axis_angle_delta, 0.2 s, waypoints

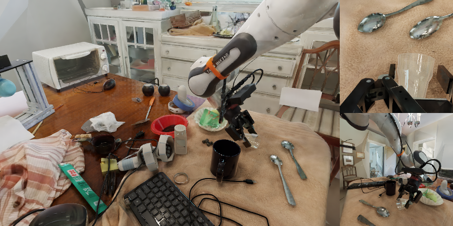R 454 -133 37, -71 7 -70, 13 99 -4, 63. Camera 378 533 518, 46 -72 -51, -85 -53 -2

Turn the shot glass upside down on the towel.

position: 0.3 0.4 -0.1; rotation: 0.33 -0.27 -0.90 1.3; gripper: 6.2
